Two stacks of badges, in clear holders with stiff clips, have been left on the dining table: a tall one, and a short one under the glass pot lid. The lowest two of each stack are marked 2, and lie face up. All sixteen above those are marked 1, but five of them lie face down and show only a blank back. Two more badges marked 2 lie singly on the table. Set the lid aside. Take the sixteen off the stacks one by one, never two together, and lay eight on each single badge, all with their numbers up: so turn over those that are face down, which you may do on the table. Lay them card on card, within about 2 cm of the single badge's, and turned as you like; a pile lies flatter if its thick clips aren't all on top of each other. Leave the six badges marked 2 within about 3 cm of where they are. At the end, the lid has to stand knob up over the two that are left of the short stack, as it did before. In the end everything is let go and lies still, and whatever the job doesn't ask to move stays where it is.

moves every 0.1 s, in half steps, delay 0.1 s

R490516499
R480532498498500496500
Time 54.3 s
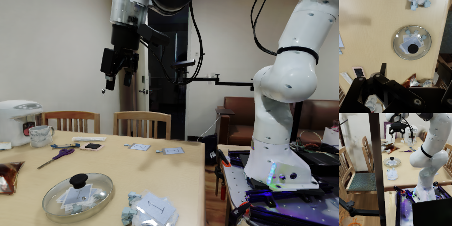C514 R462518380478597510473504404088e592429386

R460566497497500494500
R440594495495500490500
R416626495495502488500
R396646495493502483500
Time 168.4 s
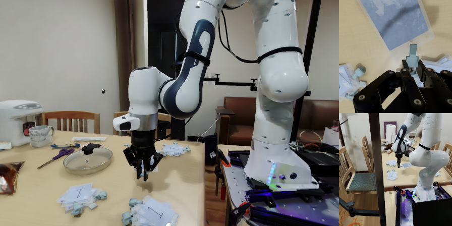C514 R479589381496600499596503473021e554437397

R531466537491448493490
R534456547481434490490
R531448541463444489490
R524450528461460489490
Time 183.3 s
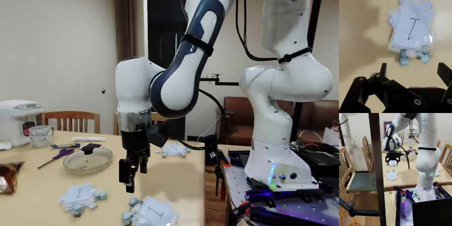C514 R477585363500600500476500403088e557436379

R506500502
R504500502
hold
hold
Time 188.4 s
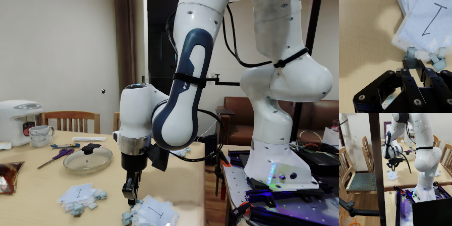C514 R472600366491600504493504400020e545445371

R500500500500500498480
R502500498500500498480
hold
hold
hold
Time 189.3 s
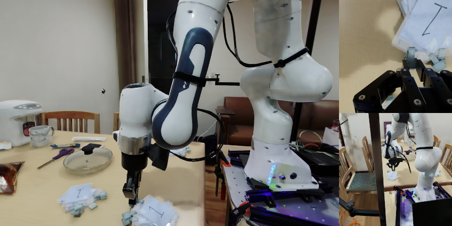C514 R473599366492600504493504400020e546443373

R504434552500504500490
R512446599500508500490
R521460638498510500490
R528474665498510498490
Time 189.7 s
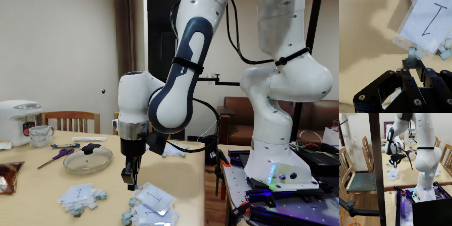C514 R471591377492600504490503401020e550440378

R529482679498510498490
R529484679496510498490
R525486675496510498490
R526490671494512498490
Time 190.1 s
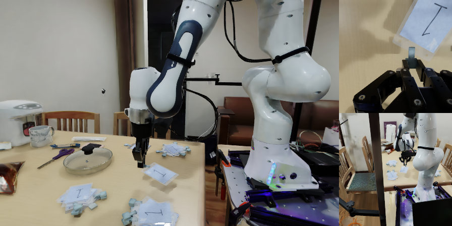C514 R476589409495600504484503401020e552437389

R526494669494512498490
R524498669496510500490
R522504672496510500490
R521512674498508498490
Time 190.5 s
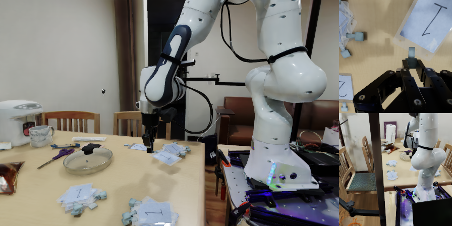C514 R480587432496600502479501402020e552437397

R523520677498508496490
R523528679500508496490e448536564
R523534681500508496490e444544570
R519536662500508496490
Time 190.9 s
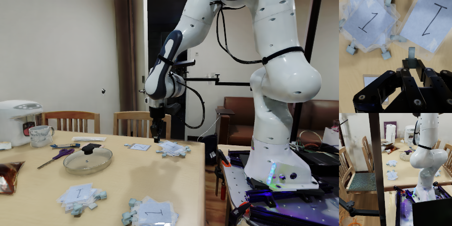C514 R486588458497600500476500403020e549440405

R514536646498506496490
R501540606
R494546576
R486554543
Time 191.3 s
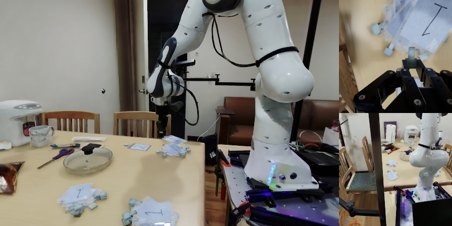C514 R491590477499600499473499404020e545444412

R484562521
R485558511
R485552509
R487542513
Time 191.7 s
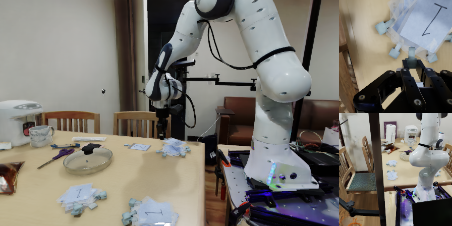C514 R490596478500600497474498404020e541447415

R487536515506504502490
R489528515506504502490
R489524515506502502490
R489522515506502502490
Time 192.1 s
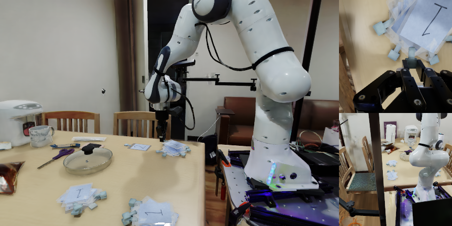C514 R490597478501600497473497404020e540449416

R489520515506502502490
R489520513506502502490
R491520513506502502490
R491520511506502502490
R495516510
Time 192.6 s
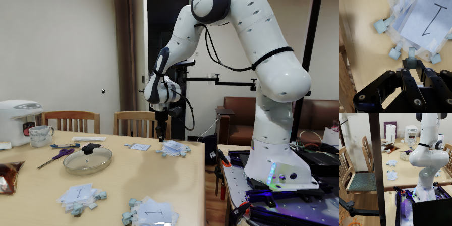C514 R489599479500600499473499404020e539450416

R498508506
R498502504
R498496500
R500494500
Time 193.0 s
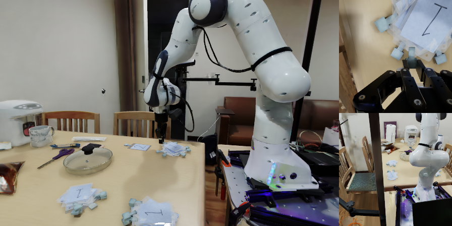C514 R489601480500600500472500404020e537451417

R500496498
R502496496
R502496496
R502496496
R502496496
R502496496
R502496496
R502496496500500500540
R502496496500500500540
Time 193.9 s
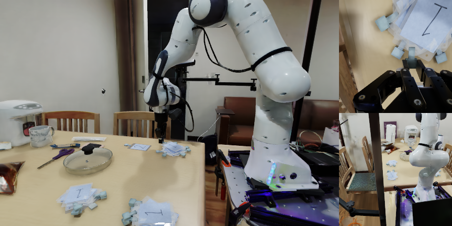C514 R489600480500600500472500404021e537451417

R502478496500500500540
R502464494498500500540
R497454462498496500540
R494450429498490498540
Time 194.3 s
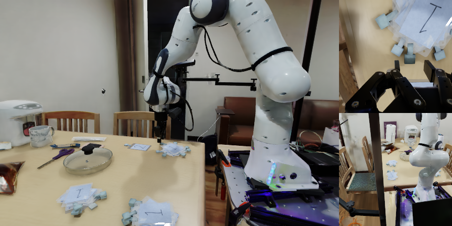C514 R487597479497600500473500404061e540448414

R488458381498482496532
R483468344499478494523
R481478322501478494514
R479482318502476494505
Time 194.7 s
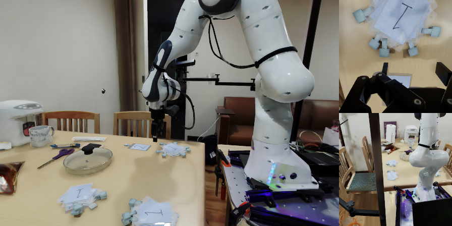C514 R483592461498600499483498401089e544444408

R479484322504476496500
R477484325504476498500
R480484330504476498500
R482484332504476498500
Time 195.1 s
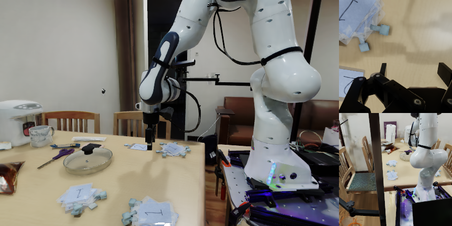C514 R478591433499600498497498400088e548440399

R488486332504476498500
R490486331504476500500
R496486331504474500500
R500488331504474500500
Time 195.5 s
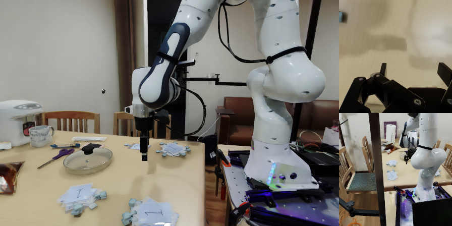C514 R475589406500600498512498401088e551438392

R502488332506474501500
R504488332506474501500
R504488334504474500500
R506490336504474500500
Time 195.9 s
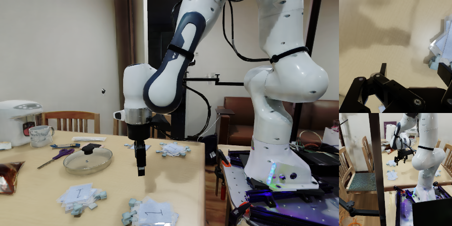C514 R476587379500600498527498404088e554437386

R502490358504478498500
R498492377506480499500e492506475
R495496413506486499500e489508483
R495500441506492497500
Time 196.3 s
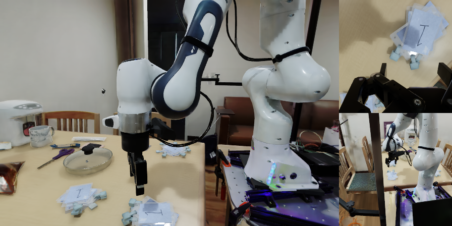C514 R477585357498600498540499408088e555436381

R494504477506498495500
R492508497506500495500
R494510505506502495500
R493510507506502495500
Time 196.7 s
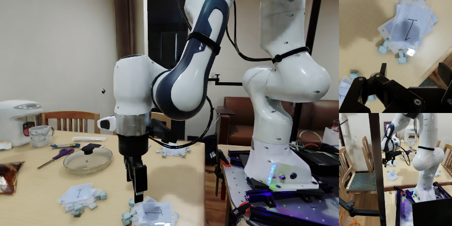C514 R477584353497600498542499409088e556437381

R496510506506502495500
R496510504506502495500
R494510503504504494500
R494508501
